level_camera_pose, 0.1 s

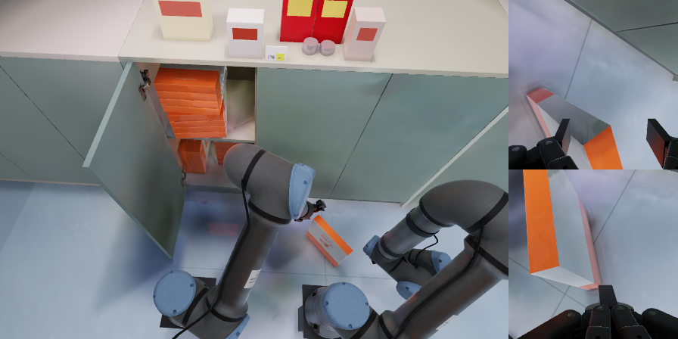R 478 1220 333, -42 83 35, 86 24 46, 0. L 274 1210 504, 54 82 22, 77 -58 28, 70. Camera 1454, 0 86 52, 100 0 0
R620805333458583535586524546000 L569803376554582522577442528070

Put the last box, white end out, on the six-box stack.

L571802373546587520580450534070
